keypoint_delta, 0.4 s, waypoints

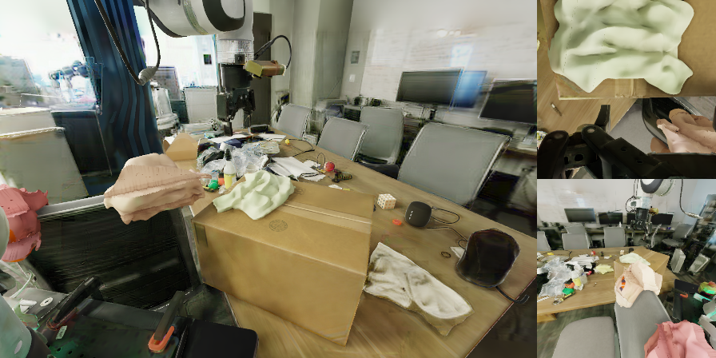R -84 159 613, -1 100 1, -42 0 -91, 89. Camera 632, 0 45 89, 100 0 0

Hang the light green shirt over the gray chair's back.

R549514532524500482479498510
